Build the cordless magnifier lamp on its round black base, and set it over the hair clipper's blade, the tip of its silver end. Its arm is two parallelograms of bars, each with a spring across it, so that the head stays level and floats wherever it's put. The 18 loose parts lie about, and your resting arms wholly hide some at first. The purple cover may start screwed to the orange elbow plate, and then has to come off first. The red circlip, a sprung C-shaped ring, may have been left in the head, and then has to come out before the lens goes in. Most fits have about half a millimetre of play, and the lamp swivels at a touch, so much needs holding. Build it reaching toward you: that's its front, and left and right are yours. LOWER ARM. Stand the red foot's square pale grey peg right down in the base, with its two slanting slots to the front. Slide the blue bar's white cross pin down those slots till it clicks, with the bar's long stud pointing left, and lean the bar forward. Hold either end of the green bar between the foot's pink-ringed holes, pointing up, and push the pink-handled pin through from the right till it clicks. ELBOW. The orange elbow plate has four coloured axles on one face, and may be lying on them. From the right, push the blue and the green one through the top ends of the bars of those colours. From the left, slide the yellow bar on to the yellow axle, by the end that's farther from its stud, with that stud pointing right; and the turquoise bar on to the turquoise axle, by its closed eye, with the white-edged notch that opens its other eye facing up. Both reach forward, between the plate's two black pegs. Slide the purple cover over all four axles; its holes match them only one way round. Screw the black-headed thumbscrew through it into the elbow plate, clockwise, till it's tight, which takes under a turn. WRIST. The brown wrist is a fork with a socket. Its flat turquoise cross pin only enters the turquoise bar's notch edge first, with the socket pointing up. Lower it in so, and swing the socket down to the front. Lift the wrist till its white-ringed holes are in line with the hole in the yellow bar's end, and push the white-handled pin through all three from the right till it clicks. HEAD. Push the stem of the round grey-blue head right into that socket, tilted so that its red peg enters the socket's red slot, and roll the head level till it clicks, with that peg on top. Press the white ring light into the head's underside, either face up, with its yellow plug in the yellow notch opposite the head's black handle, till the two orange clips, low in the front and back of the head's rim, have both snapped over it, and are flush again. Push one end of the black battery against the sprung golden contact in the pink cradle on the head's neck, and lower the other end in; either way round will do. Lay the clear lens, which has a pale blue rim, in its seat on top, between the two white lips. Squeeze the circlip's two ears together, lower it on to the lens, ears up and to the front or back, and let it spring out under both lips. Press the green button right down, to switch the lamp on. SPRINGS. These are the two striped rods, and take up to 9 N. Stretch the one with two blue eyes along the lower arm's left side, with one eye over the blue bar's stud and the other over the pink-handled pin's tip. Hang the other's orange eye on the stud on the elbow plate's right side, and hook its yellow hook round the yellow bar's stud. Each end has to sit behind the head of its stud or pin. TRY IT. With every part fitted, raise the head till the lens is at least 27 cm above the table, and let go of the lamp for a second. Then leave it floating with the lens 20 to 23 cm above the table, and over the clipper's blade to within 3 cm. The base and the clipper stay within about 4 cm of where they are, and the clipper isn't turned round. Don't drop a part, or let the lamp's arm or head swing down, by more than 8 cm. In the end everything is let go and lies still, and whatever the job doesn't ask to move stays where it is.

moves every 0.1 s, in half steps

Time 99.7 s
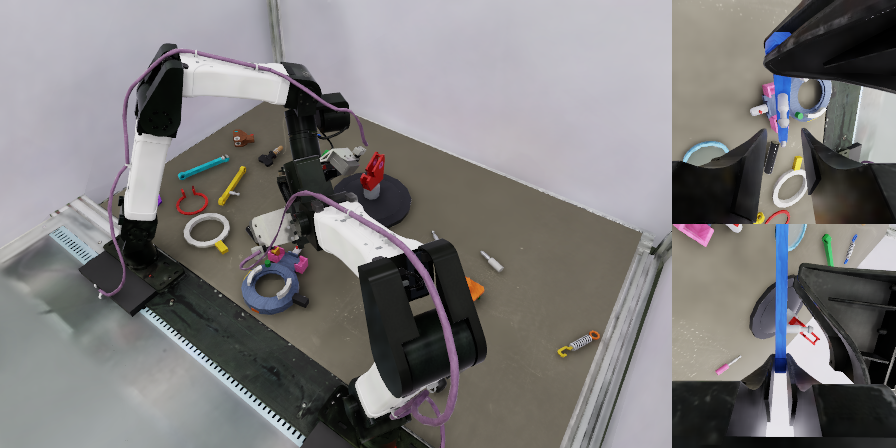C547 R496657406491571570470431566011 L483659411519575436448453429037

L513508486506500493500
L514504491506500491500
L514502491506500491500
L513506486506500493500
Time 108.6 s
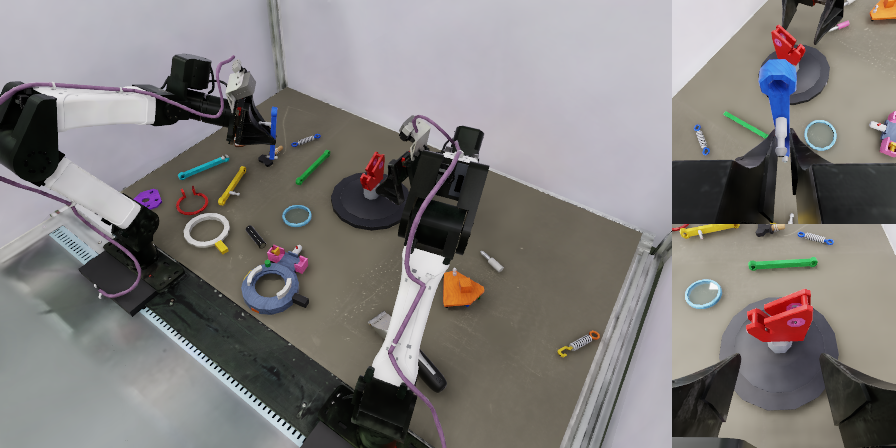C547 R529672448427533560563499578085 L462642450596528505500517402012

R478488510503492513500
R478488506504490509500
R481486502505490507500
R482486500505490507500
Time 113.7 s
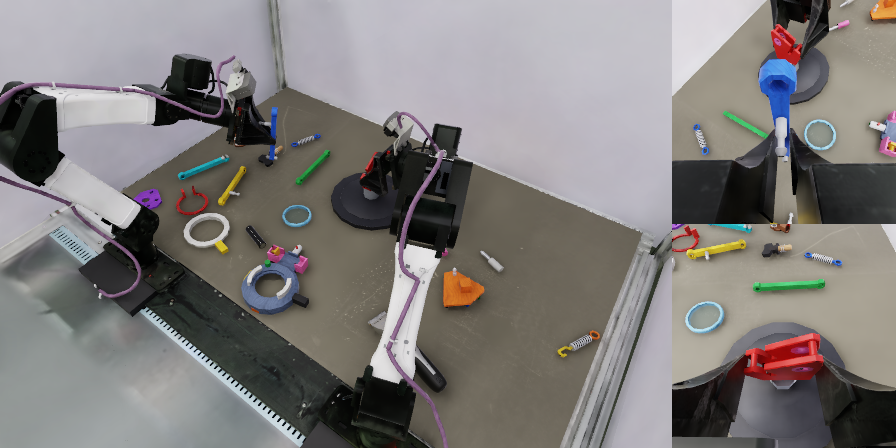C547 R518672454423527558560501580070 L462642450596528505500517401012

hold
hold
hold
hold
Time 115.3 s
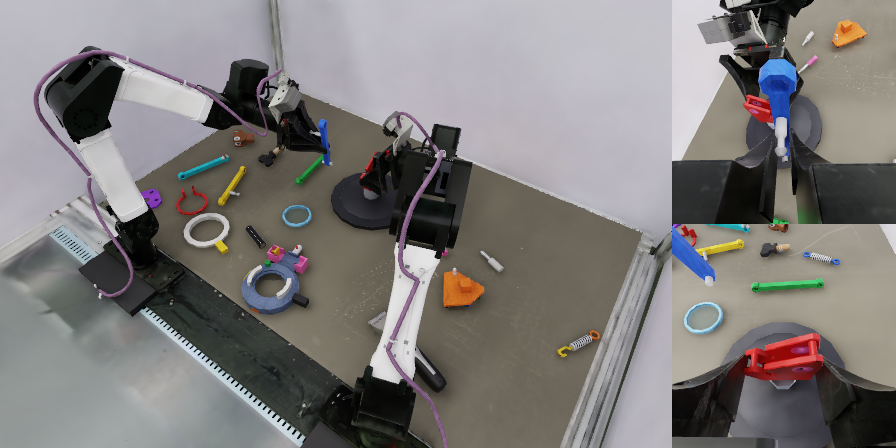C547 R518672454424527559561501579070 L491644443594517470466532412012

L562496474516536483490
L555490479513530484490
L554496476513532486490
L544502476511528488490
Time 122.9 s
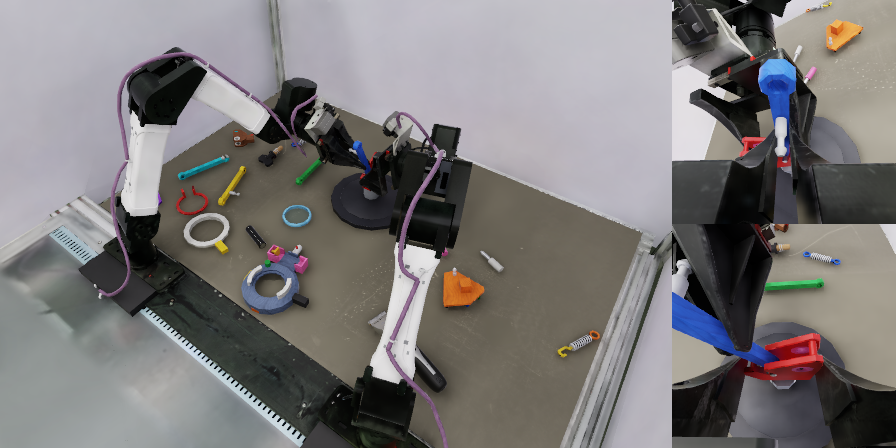C547 R518672454424527559561501579070 L511656445585510448449545427011

L500530512498490512490
L500530512498490512490
L500530512498492510490
L500528512498492510490
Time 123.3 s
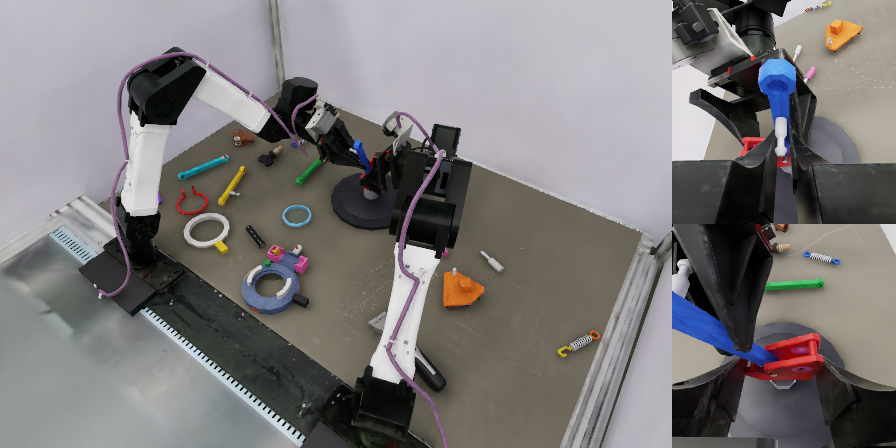C547 R518672454424527559561501579070 L511656445584510447449545427011

L498528512498490510490
L498528510498490510490
L498528510498492508490
L498528510498492508490
L498528510498490508490
L498528510498490508490
L497524504504494501490
L497518495511496496490
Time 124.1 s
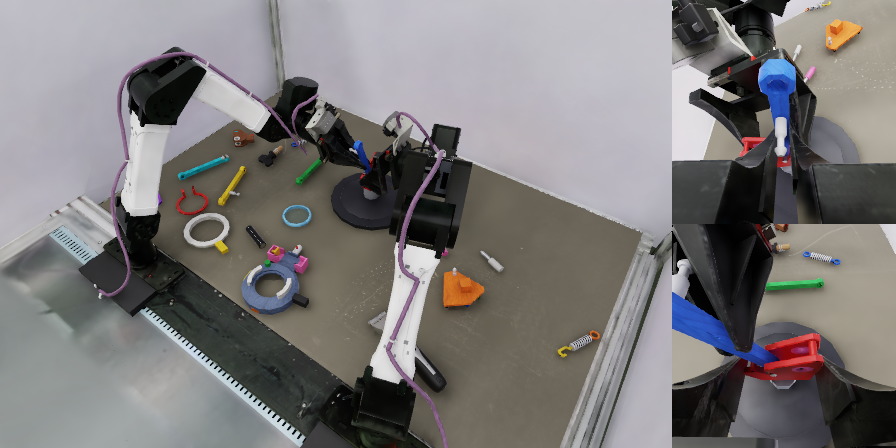C547 R518672454424527559561501579070 L511656445584510447449545427012

L496514489517498489490
L495508483524500484490
L494506489519498486490
L497506493514498491490
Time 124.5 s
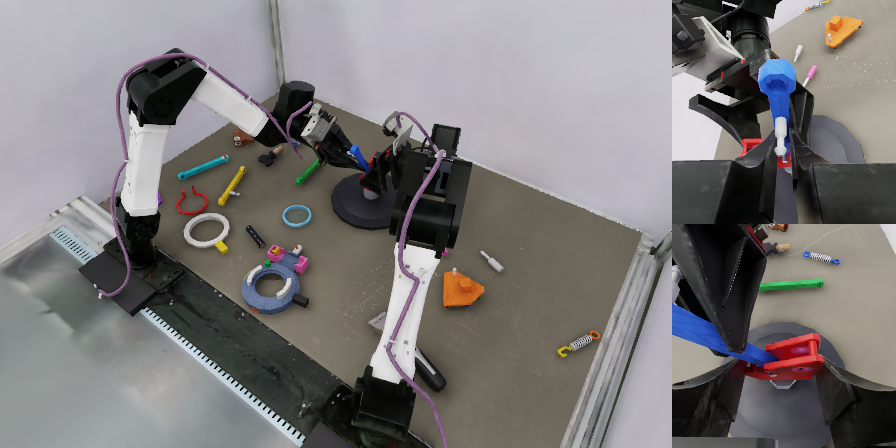C547 R518672454424527559561501579070 L510656444584509447451553431012

L498504498509496496490
L500502498507496497490
L500502498505496497490
L500502498504496499490
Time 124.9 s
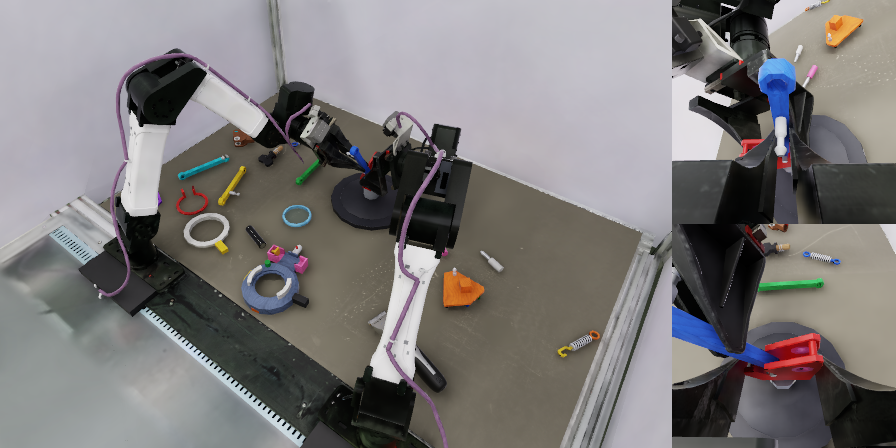C547 R518672454424527559561501579070 L510657443584509447451554432012

L500502498504496499490
L500502498504496499490
L500502500504496499518
L500502500504496499518
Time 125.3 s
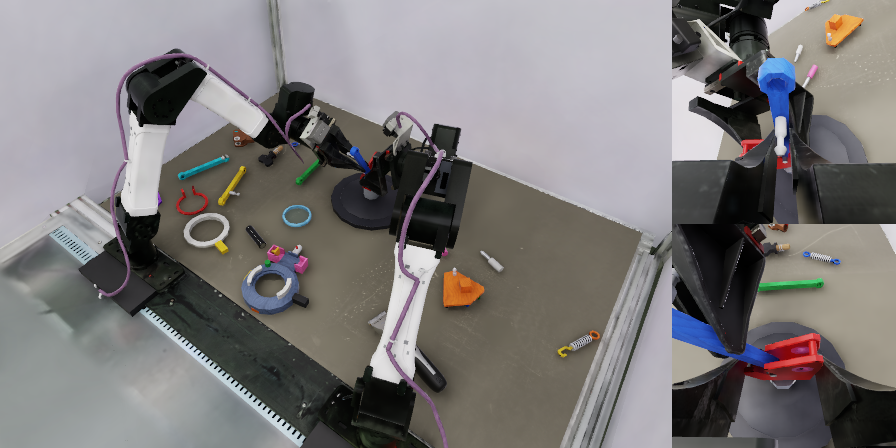C547 R518672454424527559561501579070 L511657444585510449452555431019

L500502500504496499516
L497492487501506496500
L496482481499510494500
L496480479499512494500
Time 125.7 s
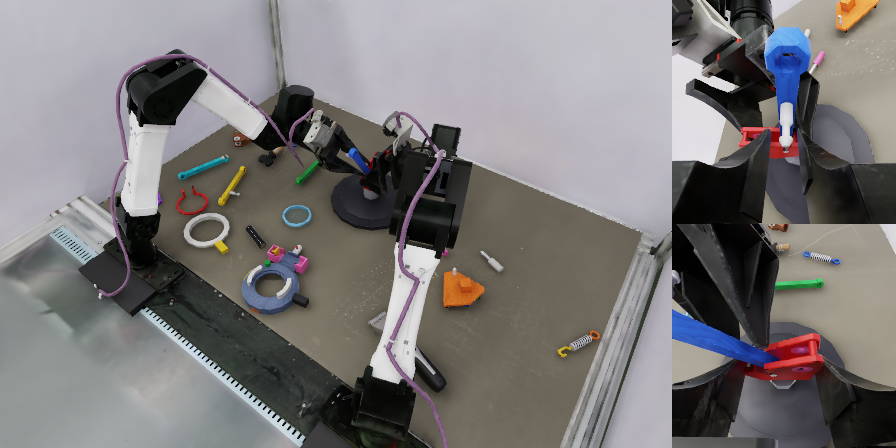C547 R518672454424527559561501579070 L511660446588513454455555430028

L498480479499512494500
L500478482499510494500
L499480485499508494500
L500482490501506494500
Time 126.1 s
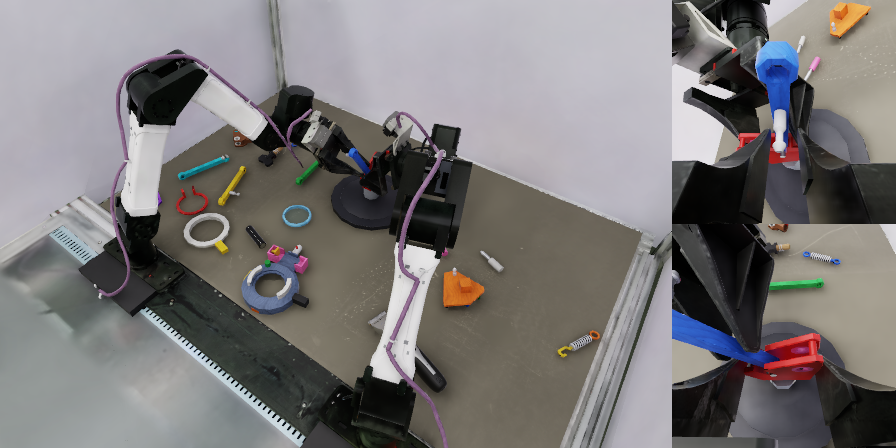C547 R518672454424528559561501579070 L510659444586511450453556431028

L499486496
L500490498
L500492500
L500492502
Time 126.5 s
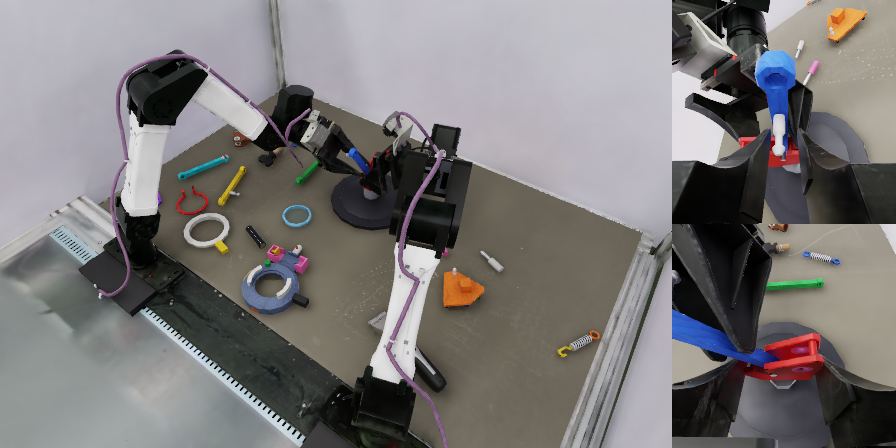C547 R518672454424528559561501579070 L510658443585510449453556432028

L500494502
L500494502
L500496502
hold
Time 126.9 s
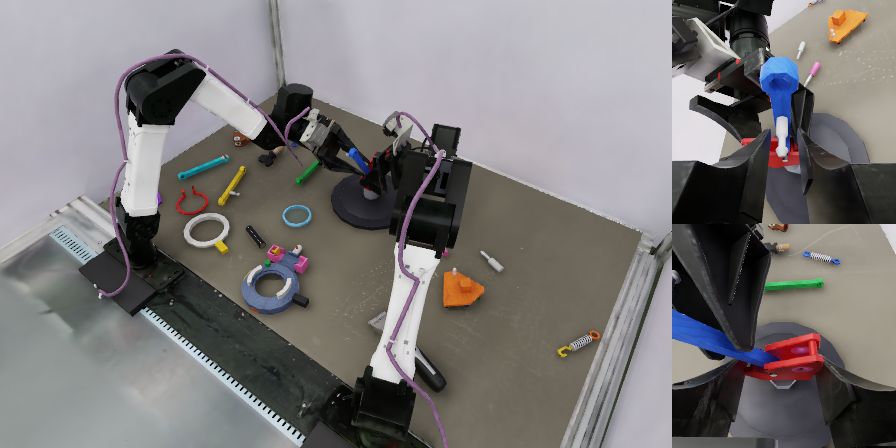C547 R518672454424528559561501579070 L510657443585509449453557432028

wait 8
L476500520
L452496537500496502500
L445494542
L443498548494486507500
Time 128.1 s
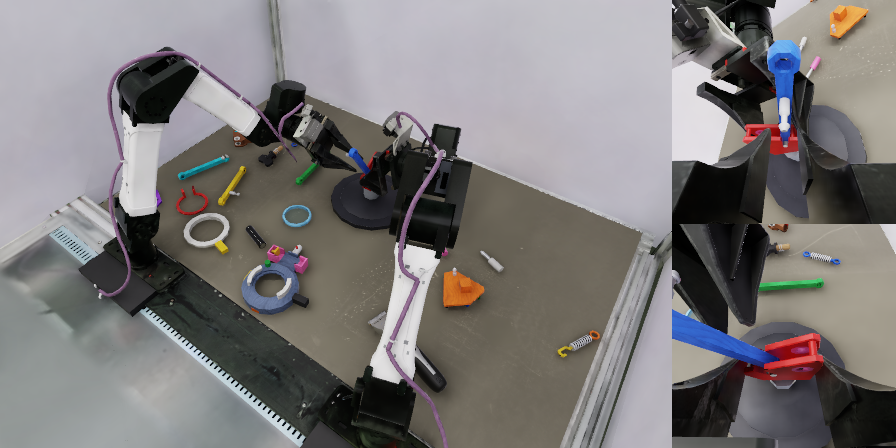C547 R518672454424528559561501579070 L505656447587510452455556430028

L451506541487478514500
L461520531482472521507
L471524531476464526507
L480526537476458528506
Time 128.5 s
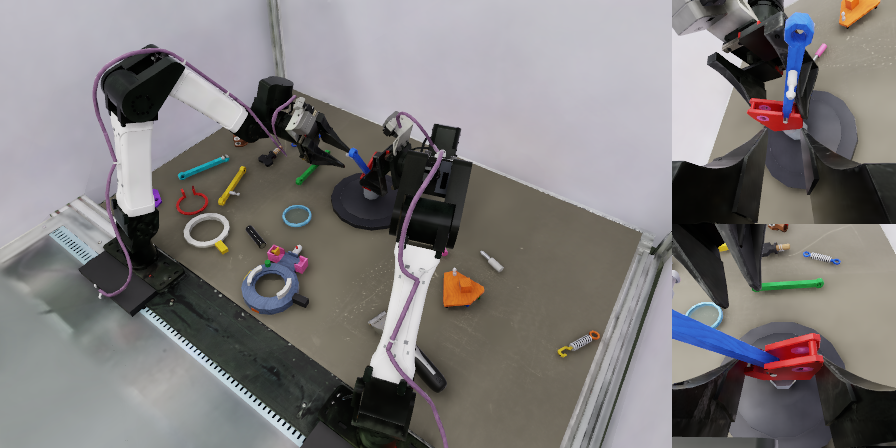C547 R518672454424528559561501579070 L500656451592515464461547420035

L482530537474456529500
L481532541473454531500
L479534543473452531500
L478534540473452531500
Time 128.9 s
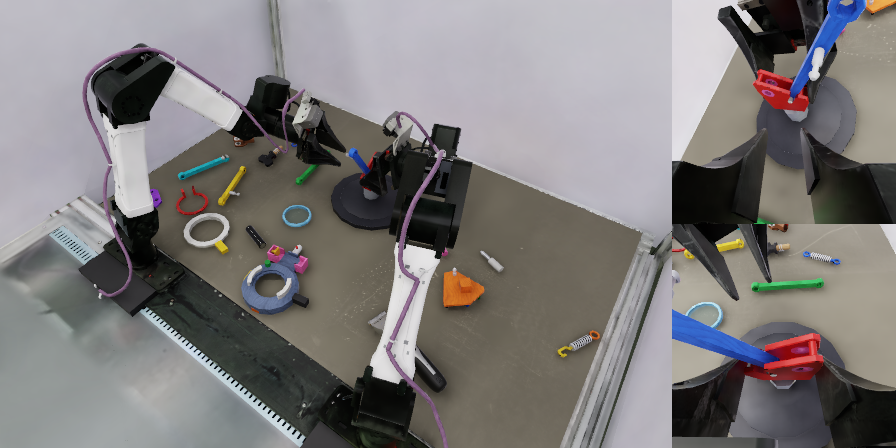C547 R518672454424528559561501579070 L498658455595523479472535410035

L478534540473452531500
L478536538473452531500
L478536536473452531500
L480532537476452530500
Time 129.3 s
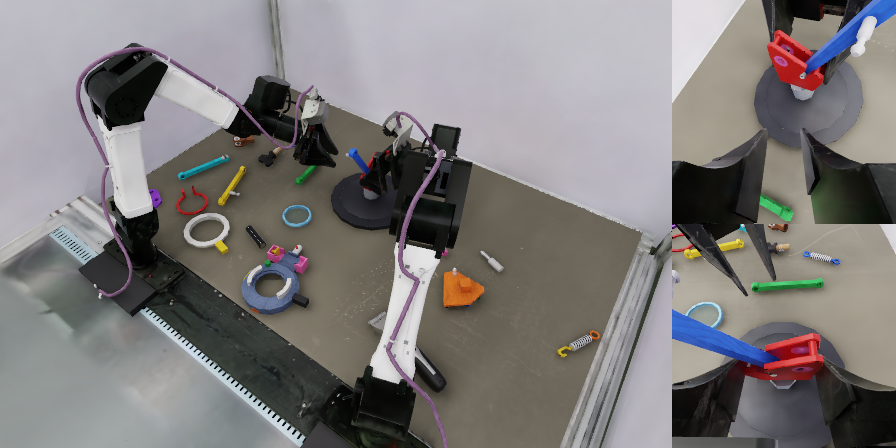C547 R518672454424528559561501579070 L495663459593537498491518402035

L482524539476452528500
L485516542478452526500
L487508544480452527500
L487506544481452525500
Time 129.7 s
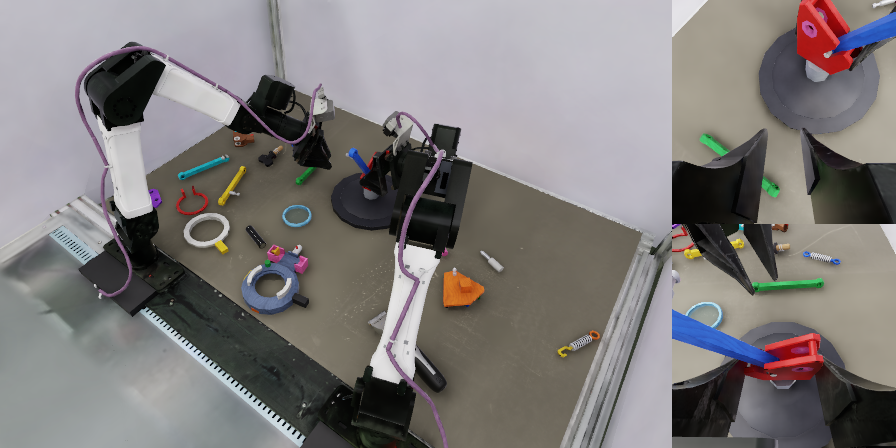C547 R518672454424528559561501579070 L493666463586550513510508401035

L485510544480454527500
L483516543478452526500
L481522541478452528500
L481530541478452530500
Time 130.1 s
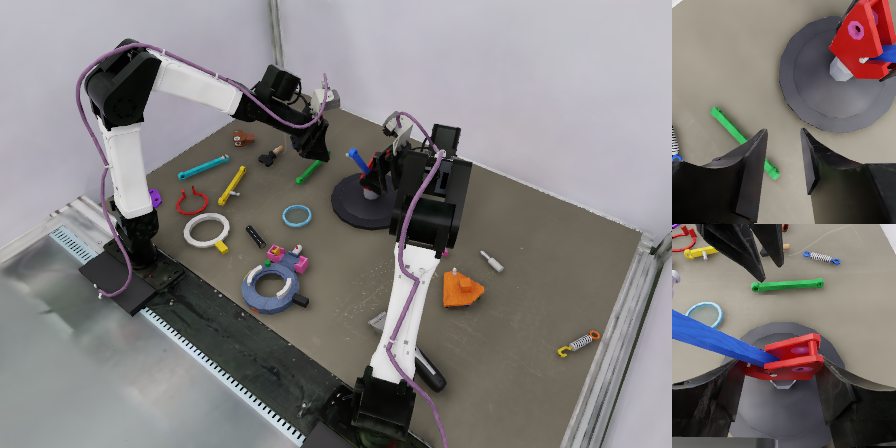C547 R518672454424528559561501579070 L492664468577558524528502404035

L478542538475452532500
L474548540475452534500
L469548541475450534500
L472546539475450534500
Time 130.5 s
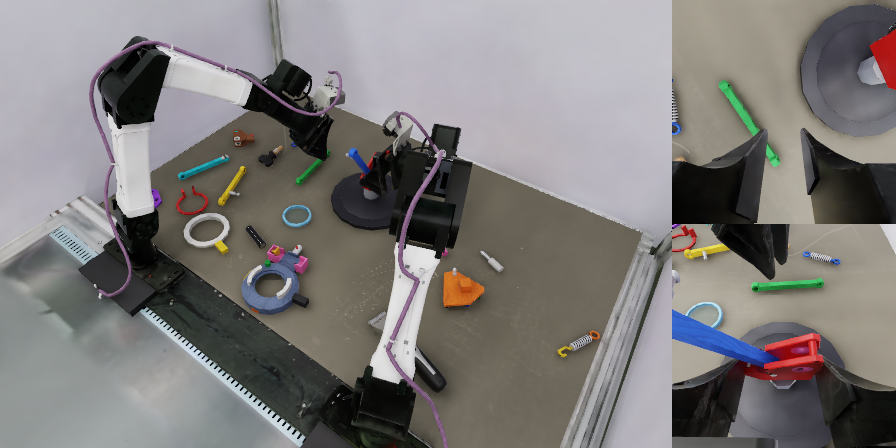C547 R518672454424528559561501579070 L490668473563571532548498412035

L472542539475450532500
L470544537475452532500
L466544536475452534500
L470538527480464527500
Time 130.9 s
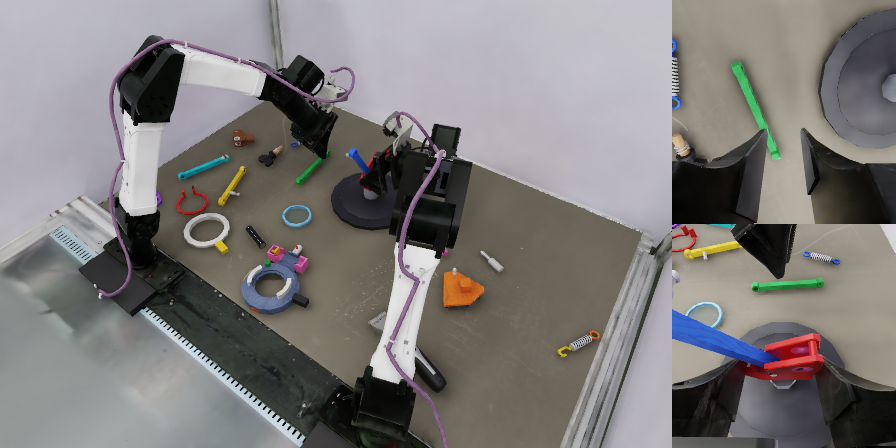C547 R518672454424528559561501579070 L489670477547581535565495424035

L468538526481464525500
L467536522483468523500
L472532527483468523500
L476530526488474518500
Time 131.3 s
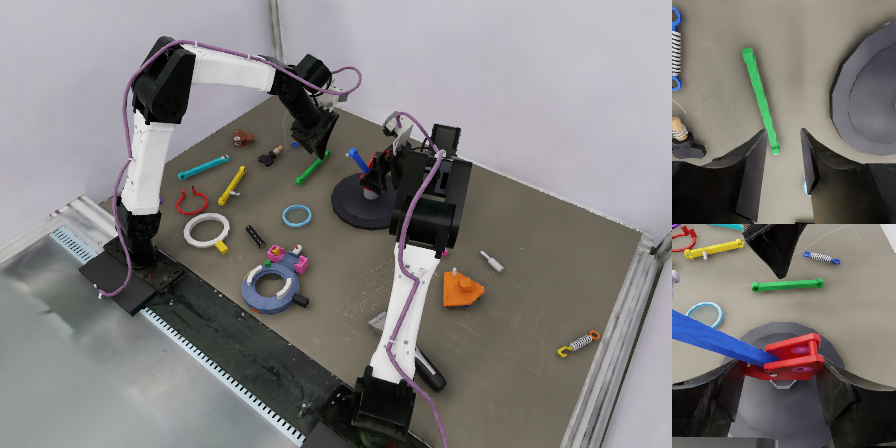C547 R518672454424528559561501579070 L488672479536587534574496433035

L475530523488476518500
L473532521488476520500
L477530524488474520500
L476532526488474520500
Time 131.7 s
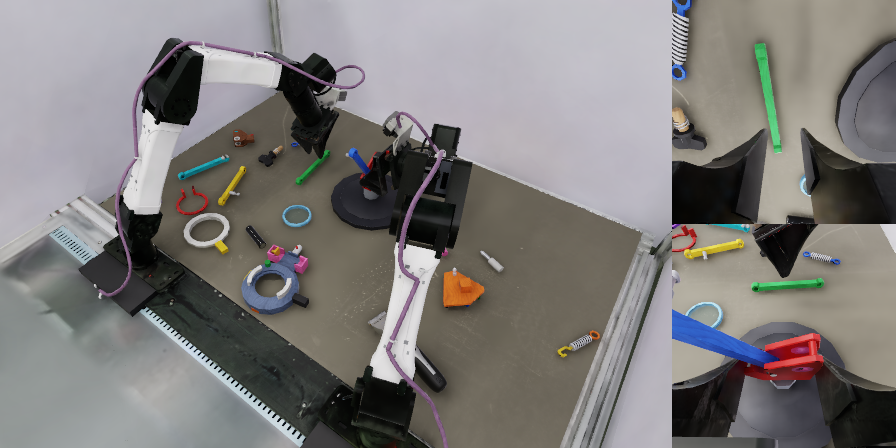C547 R518672454424528559561501579070 L487673481528590533580497441035

L476530520490480518500
L476526516493486515500
L481524512496492511500
L485520513496494507500
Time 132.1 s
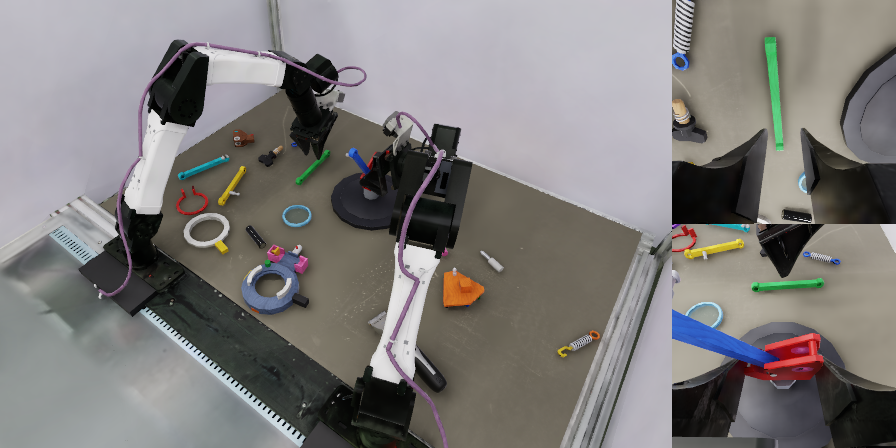C547 R518672454424528559561501579070 L486674482522592531583499445035

L487520514498494508500
L489520516499494506500
L491518514499496506500
L494514509
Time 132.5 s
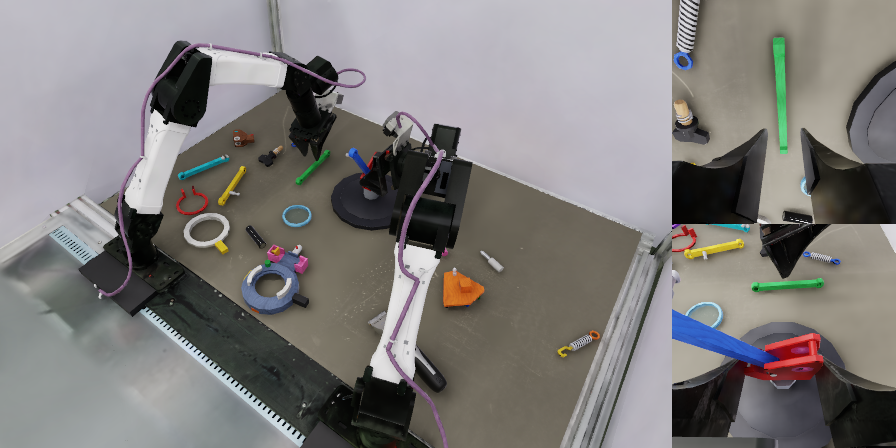C547 R518672454424528559561501579070 L484677484519593531585500447035

L497504504
hold
L502496500
L502496500
L502496500
L502496500
L502496500
L500496500
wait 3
L504514499
L508528500
L510540500
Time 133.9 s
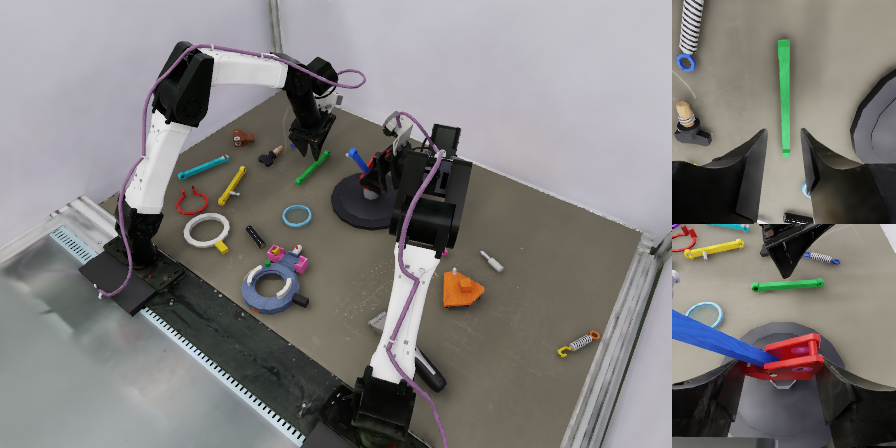C547 R518672454424528559561501579070 L484677485519593532585500447035

L508548500500502502500
L505550497
L501552496
L501550496
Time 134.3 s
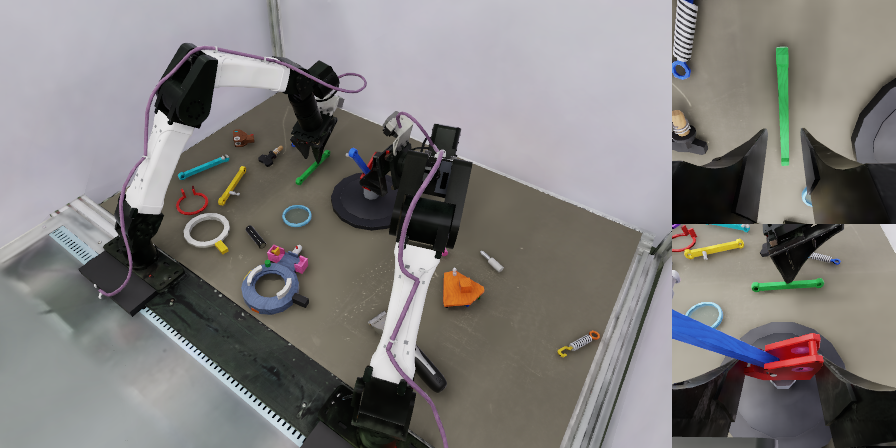C547 R518672454424528559561501579070 L485680485519593532585501447035

L500548498
L500544498
L498546498
L496546497
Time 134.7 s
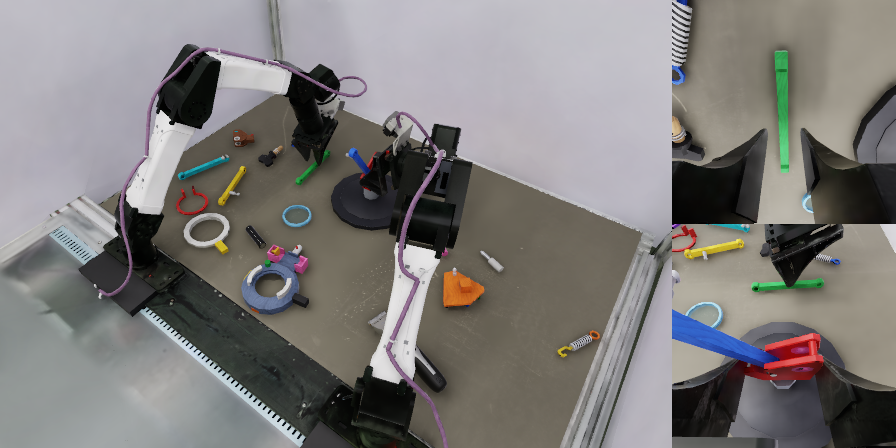C547 R518672454424528559561501579070 L486682485519593532585500447035

L494546499
L494542499
L495536497
L496532497
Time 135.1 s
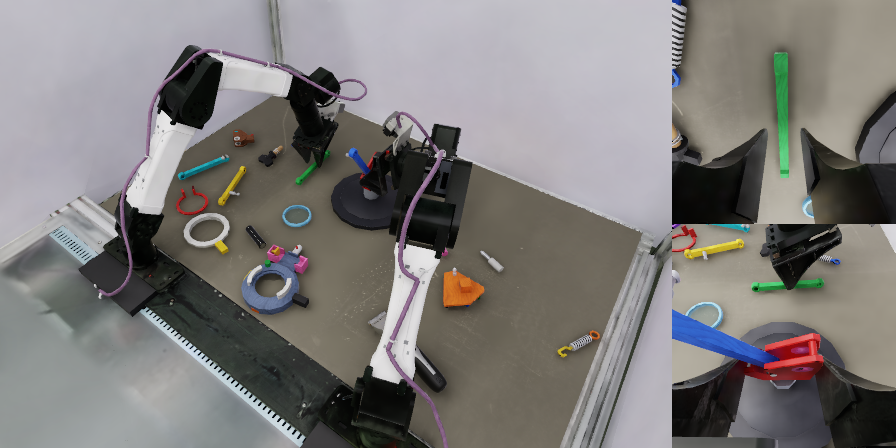C547 R518672454424528559561501579070 L486684486519593532585500447035

L495530495
L495530497
L493528494
L496520497
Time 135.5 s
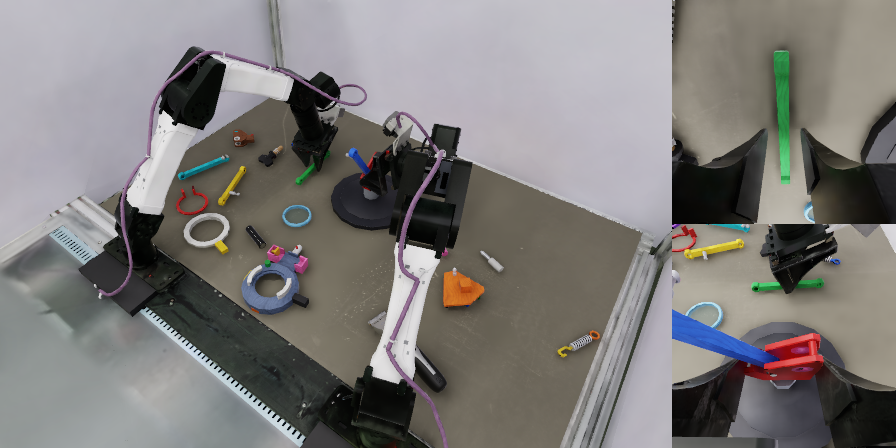C547 R518672454424528559561501579070 L485687485518593531585501447035

L498508500
L502498502
L502496502
L502496502
L502496502
L502496502
L504496503
L502496502
L502496502
L502496502
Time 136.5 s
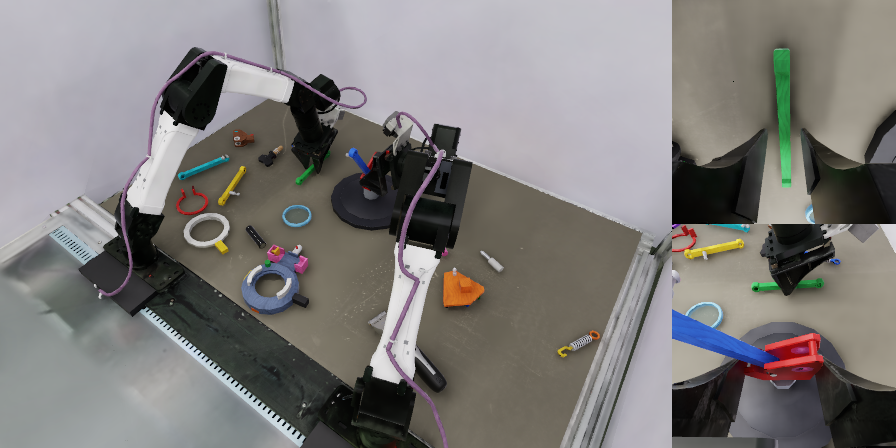C547 R518672454424528559561501579070 L485688485518594531584501446036

L502496500
hold
L496498497
L496498497
L496498497
L496498497
L496498497
L498498498
L498498498
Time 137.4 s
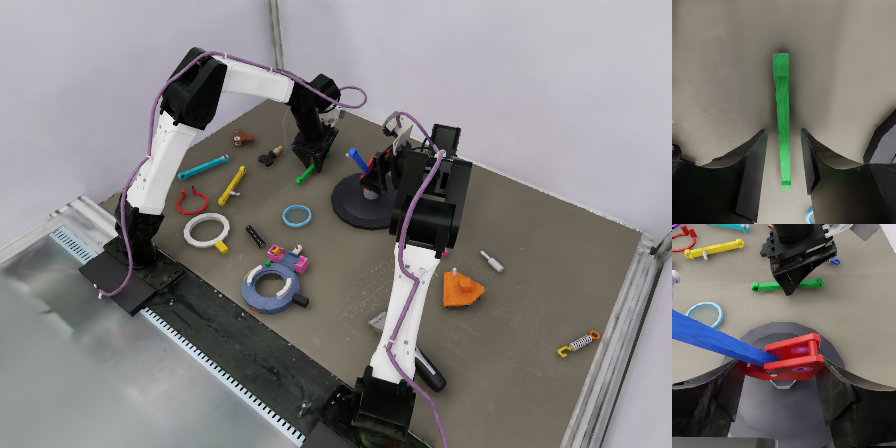C547 R518672454424528559561501579070 L485688485518593531584501446036

L498498498498498500465
L498498498500498500465
L498498498500498500477
L500496498500498500491
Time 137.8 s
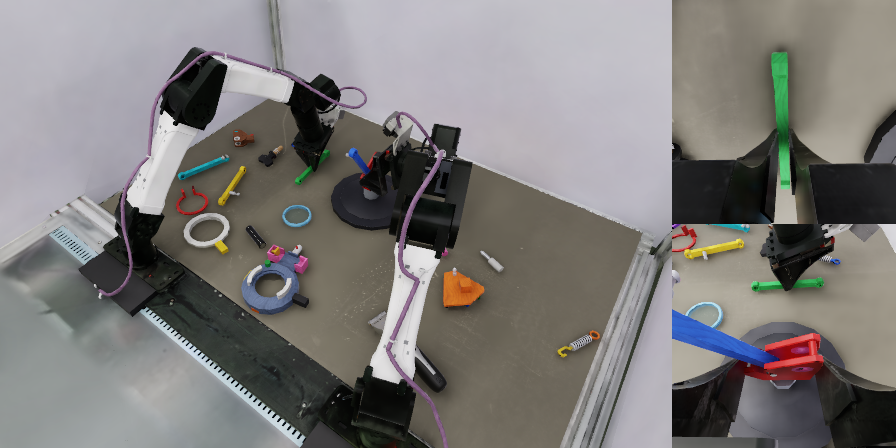C547 R518672454424528559561501579070 L485688485518593531584501446010

L498498500500498500491
L500498500500498500491
L496474491495504493491
L491452484490510490491
L478452467481518482491
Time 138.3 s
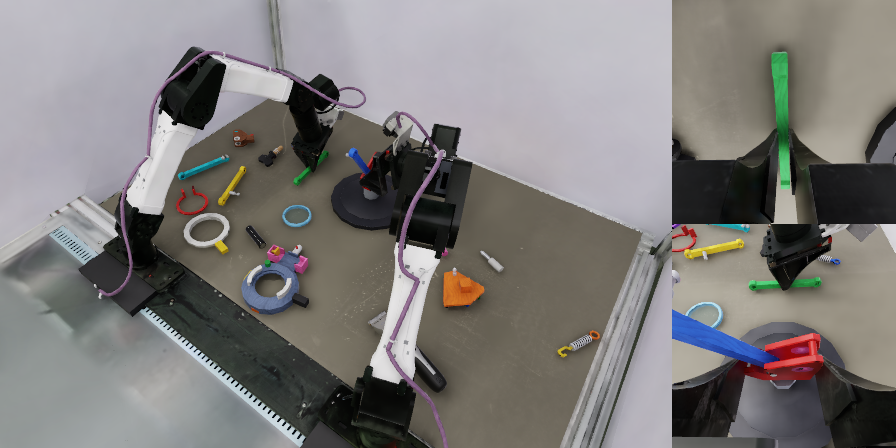C547 R518672454424528559561501579070 L484687484518594529584500446010

L475452454475526474491
L470464445469532469491
L477476442468536465491
L484484440469538463491
